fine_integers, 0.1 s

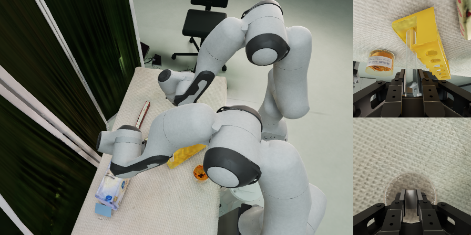R 432 -262 29, -27 -14 -95, -47 88 0, 14. L 437 50 116, -71 -29 -64, 40 -92 -2, 19. Camera 319 378 1002, 12 -51 -85, -97 -24 0
43156,-26156,2897,6898,-27493,1055,1374,43719,4963,11601,26577,5638,-12506,1863

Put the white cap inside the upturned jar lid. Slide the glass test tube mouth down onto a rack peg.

43148,-26155,2896,6893,-27493,1063,20,43827,4922,11027,26519,5475,-12432,42
